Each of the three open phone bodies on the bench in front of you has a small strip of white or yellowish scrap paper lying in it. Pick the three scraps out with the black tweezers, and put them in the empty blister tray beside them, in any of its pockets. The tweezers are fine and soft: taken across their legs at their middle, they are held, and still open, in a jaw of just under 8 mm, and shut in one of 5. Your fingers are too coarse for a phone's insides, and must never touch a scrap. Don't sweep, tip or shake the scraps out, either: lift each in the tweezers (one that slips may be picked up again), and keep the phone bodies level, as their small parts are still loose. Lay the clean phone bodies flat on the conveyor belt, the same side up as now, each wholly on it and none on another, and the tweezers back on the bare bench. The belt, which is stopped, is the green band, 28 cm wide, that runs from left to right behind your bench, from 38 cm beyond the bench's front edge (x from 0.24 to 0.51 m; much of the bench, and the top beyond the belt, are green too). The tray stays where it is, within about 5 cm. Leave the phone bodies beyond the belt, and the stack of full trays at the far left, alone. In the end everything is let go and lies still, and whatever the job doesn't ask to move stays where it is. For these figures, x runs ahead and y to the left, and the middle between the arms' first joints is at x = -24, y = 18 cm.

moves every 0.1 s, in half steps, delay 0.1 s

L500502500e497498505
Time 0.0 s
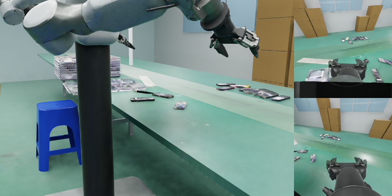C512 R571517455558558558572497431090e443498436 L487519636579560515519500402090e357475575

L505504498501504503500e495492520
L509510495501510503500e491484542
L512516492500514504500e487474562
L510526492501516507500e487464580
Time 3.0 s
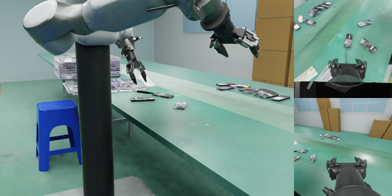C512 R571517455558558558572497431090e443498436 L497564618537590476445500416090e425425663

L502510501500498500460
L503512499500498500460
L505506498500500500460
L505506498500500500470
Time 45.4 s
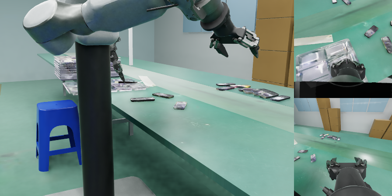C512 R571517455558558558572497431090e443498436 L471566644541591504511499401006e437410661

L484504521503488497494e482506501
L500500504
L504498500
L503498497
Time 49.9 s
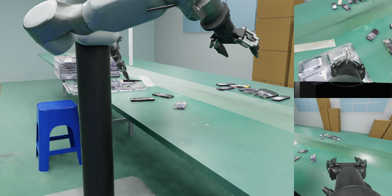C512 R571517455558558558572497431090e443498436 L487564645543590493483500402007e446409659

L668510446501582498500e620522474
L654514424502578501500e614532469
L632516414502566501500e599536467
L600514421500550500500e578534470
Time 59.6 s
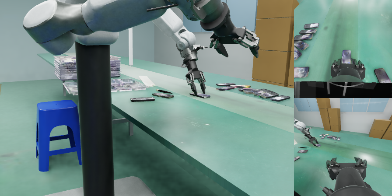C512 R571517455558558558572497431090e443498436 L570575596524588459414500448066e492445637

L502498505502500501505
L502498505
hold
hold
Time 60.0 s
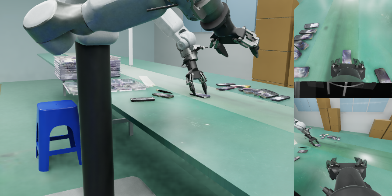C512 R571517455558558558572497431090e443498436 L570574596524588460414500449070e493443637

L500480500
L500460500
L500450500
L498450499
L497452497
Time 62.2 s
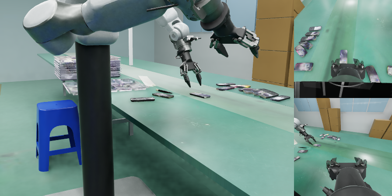C512 R571517455558558558572497431090e443498436 L554567598530588463419503442070e485428645

L341530491498480504500e454474534
L348518485497480505500e456476528
L372508485497482505500e466482522
L420500487497488503500e478488514
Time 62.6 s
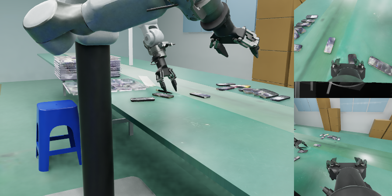C512 R571517455558558558572497431090e443498436 L528571596533588467427501431070e479425650

L466496493e490494507
L496496498
L506496501
L504498502
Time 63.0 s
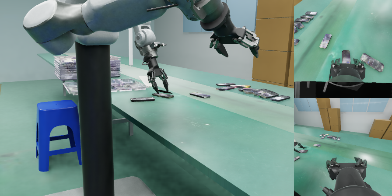C512 R571517455558558558572497431090e443498436 L524571596533588466429500430070e477425651

L504498502
L504498502
L504498502
L504498502
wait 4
L502508501500498500500
L502518501500496500500
L499522497
L499520497
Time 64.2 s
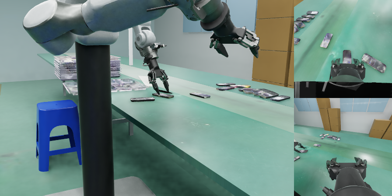C512 R571517455558558558572497431090e443498436 L524573596533588467430500429070e477426651

L501512498500500500468
L499506497502500501468
L500502496500500500478
L498500495500500500492
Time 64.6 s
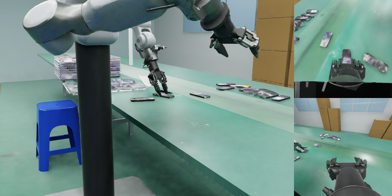C512 R571517455558558558572497431090e443498436 L525575596534588467430500428047e478427650

L497502497500500500492
L497502497499500502492
L497478497
L498454499
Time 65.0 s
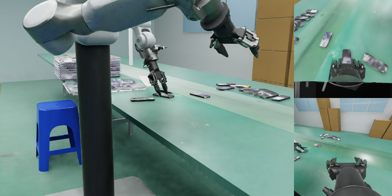C512 R571517455558558558572497431090e443498436 L524573596533588467430500428047e477425651

L502442501
L497444501
L496444500
L497444501
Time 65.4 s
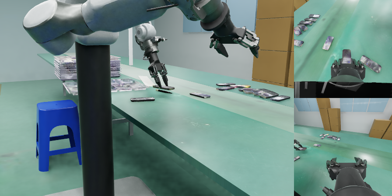C512 R571517455558558558572497431090e443498436 L525562596533588467430500428047e474418652

L497466501
L497490501
L495502502
L497502503
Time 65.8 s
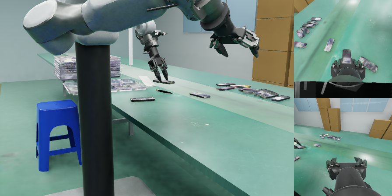C512 R571517455558558558572497431090e443498436 L525557595534588467430500429047e471414652

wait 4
L513504510501496498490e502506501
L549518536503484499490e509520500
L595534566505470498490e519542498
L631540589506460496490e525556494
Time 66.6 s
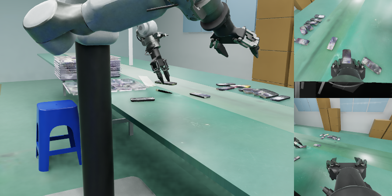C512 R571517455558558558572497431090e443498436 L533561603536589473439500421047e473419652

L642540599504454495490e527566490
L636538600502450496490e525570489
L616534591499452497490e518566489
L587524573496462498490e513554491
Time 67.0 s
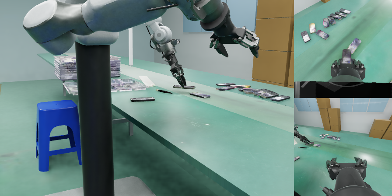C512 R571517455558558558572497431090e443498436 L559570622544589487470501404047e477430651

L553514547496476498490e508534493
L526504521499490497490e503514497
L508500502
L504498495
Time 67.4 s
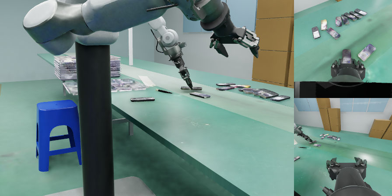C512 R571517455558558558572497431090e443498436 L565572628546589491481500402047e478436650

L504498495
L504498495
L506498496
L503500497
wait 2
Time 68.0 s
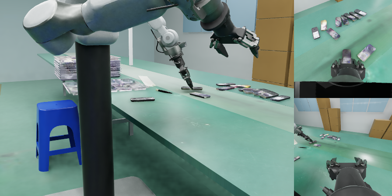C512 R571517455558558558572497431090e443498436 L565571628546588491481500402047e479436650

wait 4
L500512500
L500524500
L498518499500500500524
L500506500500500500524
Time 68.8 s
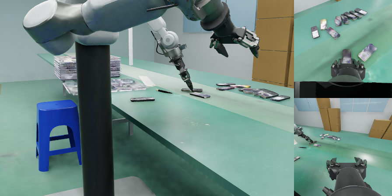C512 R571517455558558558572497431090e443498436 L565575627546588491481500402051e479438649

L502498501500500500519
L500500500500502500505
hold
hold
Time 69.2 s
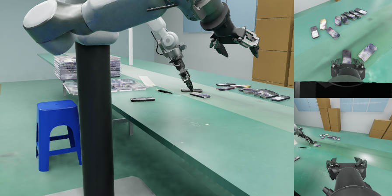C512 R571517455558558558572497431090e443498436 L566574628546588491480500402070e479437649

hold
L497480501
L497460501
L501448503e494454508
L499448502e493454506
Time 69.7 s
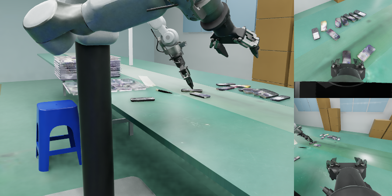C512 R571517455558558558572497431090e443498436 L566568628546588490481500402070e478434650

L497470501
L497492501
L493502501
L495502502
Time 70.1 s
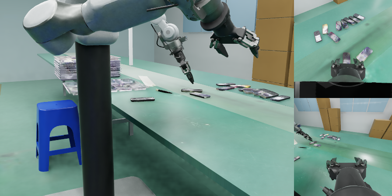C512 R571517455558558558572497431090e443498436 L566564627547588490480500402070e478429650

L495502502
L497502503
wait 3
L498502486e503500497
L489508447496496500500e511500494
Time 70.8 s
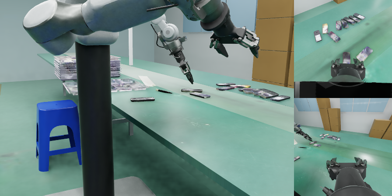C512 R571517455558558558572497431090e443498436 L565564627546588491481500402070e478429650

L473514391489494499500e522502486
L445520347486492502500e529504480
L407524329488486508500e535506477
L370524332491482516500e539506472
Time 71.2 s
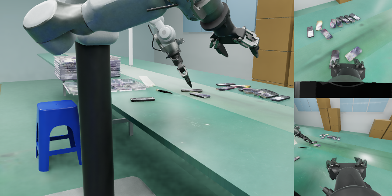C512 R571517455558558558572497431090e443498436 L556567603547588490492494401070e483430647

L333520346493482525500e538506469
L308510376497480530500e536506470
L299500410503482532500e533504471
L308492438509486533500e530506474
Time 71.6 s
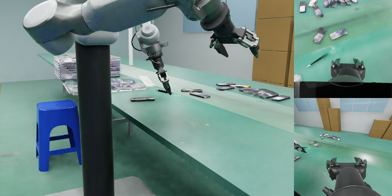C512 R571517455558558558572497431090e443498436 L520570579530595497510493401070e490431641

L347486464510490527500e523506480
L404488478503496517500e513502486
L462494491501500507500e504500495
L495498497
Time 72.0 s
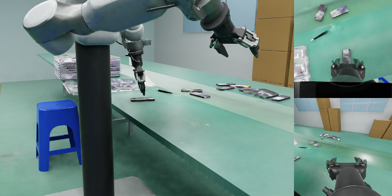C512 R571517455558558558572497431090e443498436 L498568575517599503516500401070e493432638

L503498497
L503498495
L503498495
L504498495
L503500497
hold
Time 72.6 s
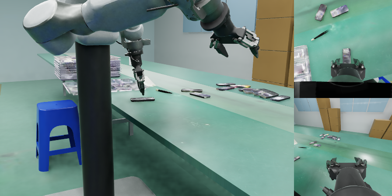C512 R571517455558558558572497431090e443498436 L498568575517599503516500401070e493432638

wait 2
L502518501
L504534502
L500538504
L500534504
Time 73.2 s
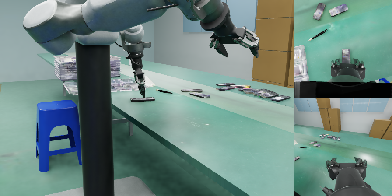C512 R571517455558558558572497431090e443498436 L499573575517598502515500401070e494435637

L498518504500498500468
L497506503500498500468
L497502503500500500478
L497502503502500501492
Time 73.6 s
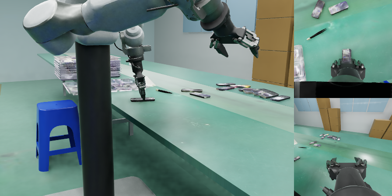C512 R571517455558558558572497431090e443498436 L499575575518598502516499401047e494437636

L496502505502500501492
L496502505501500503492
L497478503
L497456503
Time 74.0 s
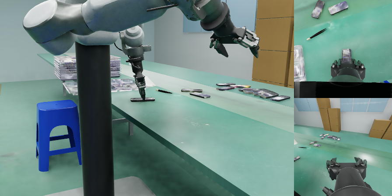C512 R571517455558558558572497431090e443498436 L498574575516599503516500401047e494435637

L503440499
L501440498
L502440496
L502440496
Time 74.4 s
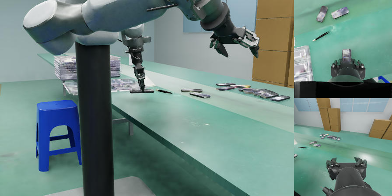C512 R571517455558558558572497431090e443498436 L498562575516599503516501401047e492427639

L503440497
L503440499
L503440497
L503440497
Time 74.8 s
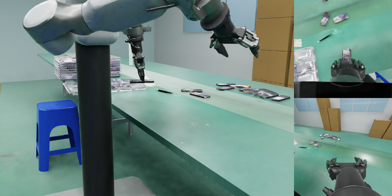C512 R571517455558558558572497431090e443498436 L498549575516599503516500401047e488418642

L503462497
L503486499
hold
hold
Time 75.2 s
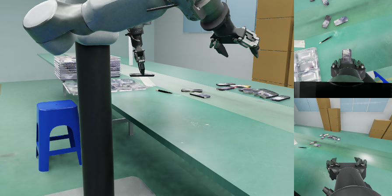C512 R571517455558558558572497431090e443498436 L499546575516599503516500401047e487414643

hold
L508500502e497500501
L525508507499498497490e497506503
L553520518500494496490e495514506
L574532530500492496490e494522508
L598538541500490496490e493528510
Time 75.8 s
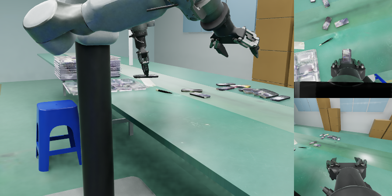C512 R571517455558558558572497431090e443498436 L507550578518598503518499402047e486417644

L612542558500486496490e490532511
L620544575500484496490e490534513
L619546595502482496490e487538514
L615544613502478496490e484540515
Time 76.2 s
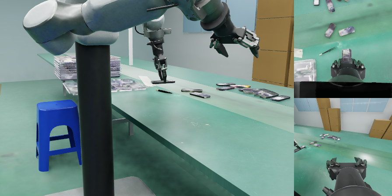C512 R571517455558558558572497431090e443498436 L530559592519598504527499404047e483423646

L604542627501476498490e483540514
L592538639501476498490e481540513
L575534647501476498490e482538511
L556530651502476501490e482536511
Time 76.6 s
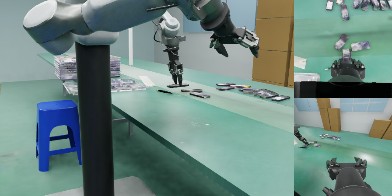C512 R571517455558558558572497431090e443498436 L547566618519598507542498409047e480431649

L539524648501476503490e482536509
L525520637501476503490e483532508
L512516622502480501490e486526507
L503512598500484500490e487522505
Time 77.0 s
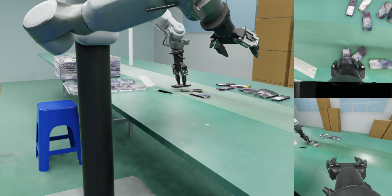C512 R571517455558558558572497431090e443498436 L552571645515598509555500416047e477437651

L499508574499488502490e489516504
L500504544500492500490e496510500
L502502519e500504500
L501502503
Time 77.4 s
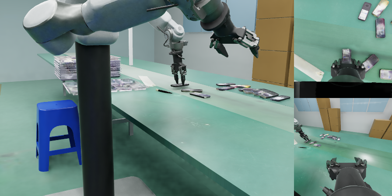C512 R571517455558558558572497431090e443498436 L552572655514598510560500420047e475439651

hold
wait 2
L500506500
L500510500
L500512500
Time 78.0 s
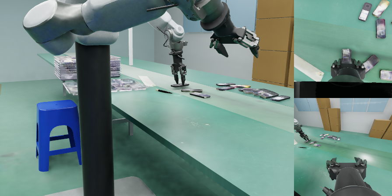C512 R571517455558558558572497431090e443498436 L552573655514598510560499420047e476440651

L500514500e520494490
L500514500e523492489
L502504505
L502500505502500501524
